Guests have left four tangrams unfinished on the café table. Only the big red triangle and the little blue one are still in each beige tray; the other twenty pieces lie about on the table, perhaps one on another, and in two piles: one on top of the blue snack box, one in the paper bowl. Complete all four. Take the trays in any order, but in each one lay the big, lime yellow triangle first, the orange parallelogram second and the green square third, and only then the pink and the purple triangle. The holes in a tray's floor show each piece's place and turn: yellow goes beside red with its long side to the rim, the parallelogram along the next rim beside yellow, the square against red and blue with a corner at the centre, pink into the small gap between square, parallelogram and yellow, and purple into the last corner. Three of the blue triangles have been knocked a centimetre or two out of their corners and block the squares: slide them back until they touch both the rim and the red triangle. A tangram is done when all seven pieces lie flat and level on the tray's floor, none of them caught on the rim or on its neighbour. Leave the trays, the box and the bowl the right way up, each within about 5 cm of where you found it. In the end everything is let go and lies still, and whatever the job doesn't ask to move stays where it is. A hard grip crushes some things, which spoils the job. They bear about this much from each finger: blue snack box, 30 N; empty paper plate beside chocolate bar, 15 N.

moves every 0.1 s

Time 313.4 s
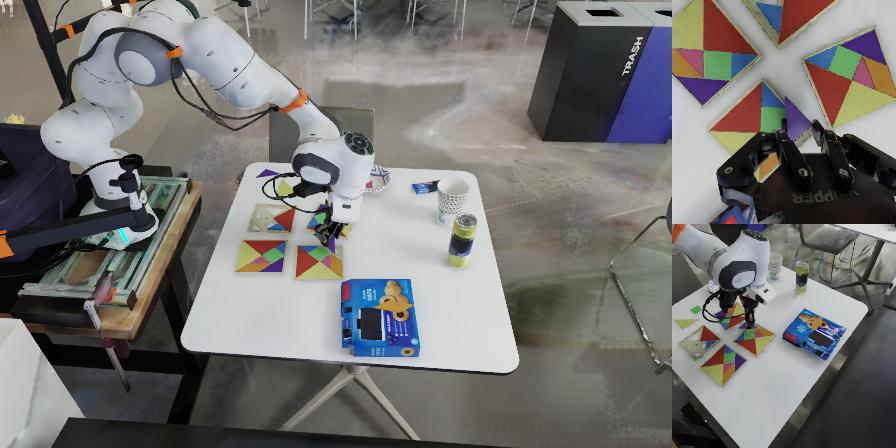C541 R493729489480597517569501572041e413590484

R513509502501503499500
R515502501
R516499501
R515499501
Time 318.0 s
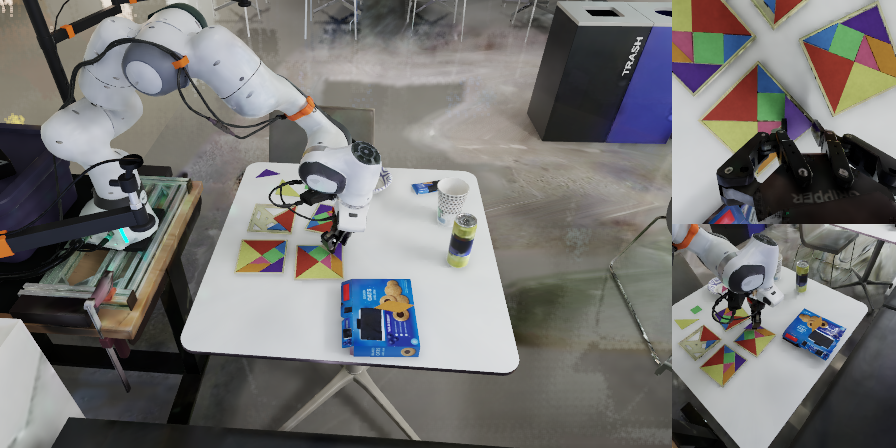C541 R498731485482597518571500571041e416594482

R501502501
R500502501
R500502501
R500502501
R500502501
R500502501
hold
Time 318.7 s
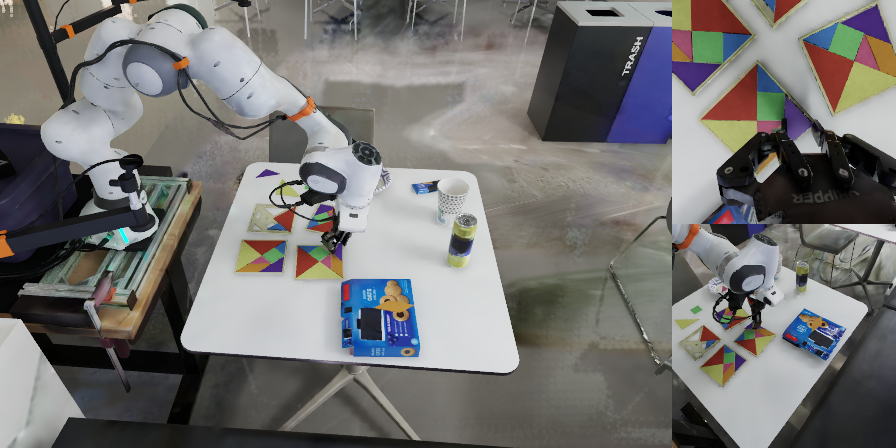C541 R498731485482597518571500571041e416594482

hold
hold
hold
hold
hold
R500500501
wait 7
R500496499
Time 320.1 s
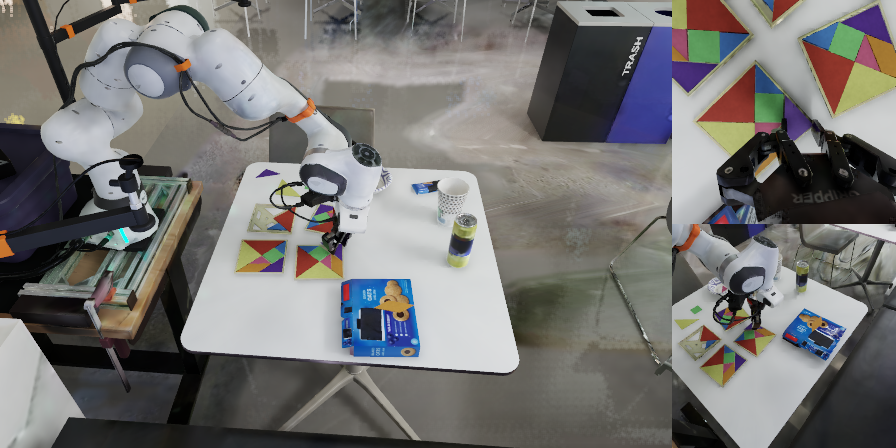C541 R498733486482597518571500571041e416595482

R500496498
R500496499
R500496499
R500496499
R499496499
R499496499
R499497499
R498498499
R498499499
